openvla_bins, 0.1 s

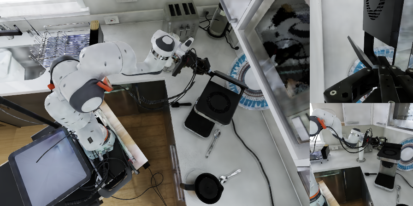R 288 -145 773, 83 55 1, -20 27 94, 0. Camera 1008, 0 -40 -92

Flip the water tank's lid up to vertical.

131 122 127 128 128 128 0
